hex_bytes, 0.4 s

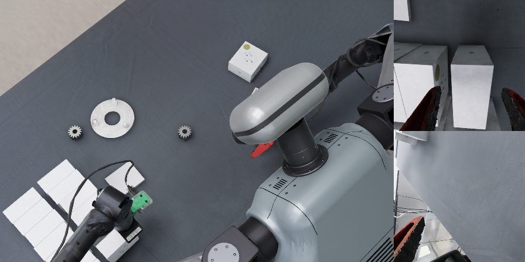R 169 1290 552, -64 59 -49, 23 76 61, 91. L -192 1265 321, -4 100 4, 70 6 -71, 54. Camera 1390, 0 90 43, 100 0 0

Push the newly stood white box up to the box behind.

8008008008008008000007368917F791C8048086CA
